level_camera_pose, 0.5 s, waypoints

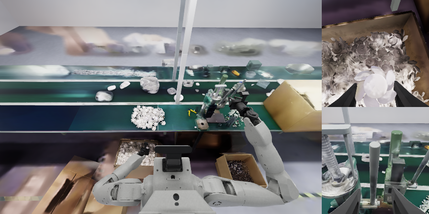R 523 658 640, -7 21 98, 100 1 7, 39. L -152 1455 575, 14 78 60, 97 -1 -23, 46. Camera 1126, 1 77 64, 100 -1 0
R631664410493521598600501507039 L462864394514578560597499477046

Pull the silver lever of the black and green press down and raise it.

R631664410492521597600501508040 L458864396512577562598501479040
